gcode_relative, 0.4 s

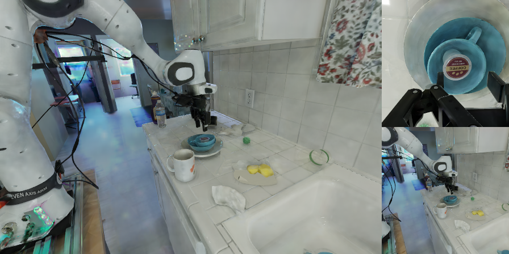R 628 9 124, 8 -1 -100, 4 100 -1, 59. Camera 217 -603 439, 46 80 -39, 85 -52 -7

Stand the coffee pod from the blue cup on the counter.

G91 G1 X2.4 Y-0.1 Z-27.5 A-1.5 B1.0 C-0.1 S59.7
